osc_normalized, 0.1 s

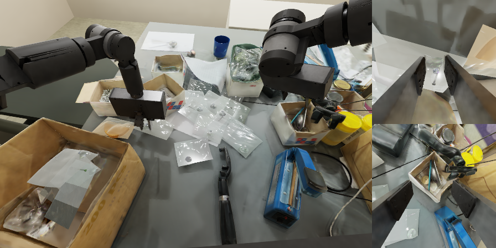R 523 -380 181, 15 -55 -82, -72 -63 29, 61. L 533 110 61, -1 1 -100, 17 99 0, 24. Base. Head -3 54. Camera 153 -8 585, 59 -4 -81, -7 -100 0

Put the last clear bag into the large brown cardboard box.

[0.000, 0.000, 0.000, 0.000, 0.000, 0.000, -0.41, -0.019, 0.029, 0.158, 0.001, 0.000, 0.016, 1.00, 0.000, 0.000, 0.000, 0.000, 0.000]
